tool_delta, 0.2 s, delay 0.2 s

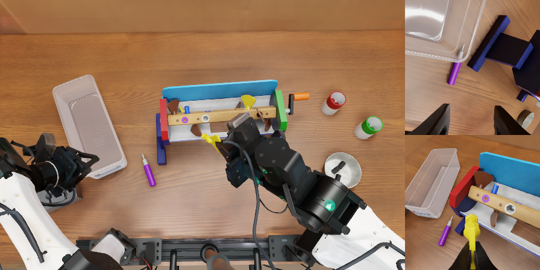R 43 610 193, -63 52 57, 74 19 64, 3. L -274 701 172, 42 81 41, 57 -59 57, 36. Camera 917, 1 94 33, 100 -1 0

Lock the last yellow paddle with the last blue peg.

R503510527454490562497 L570378449536505519501
